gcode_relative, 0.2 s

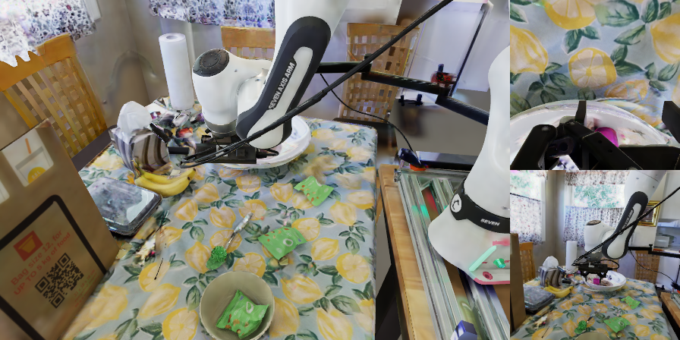R 524 -200 117, 0 -35 -94, 100 7 -3, 76. Camera 369 456 664, 11 -75 -66, -99 -14 0

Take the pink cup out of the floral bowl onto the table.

G91 G1 X2.5 Y-53.0 Z2.0 A-5.0 B-0.3 C-1.3 S75.9
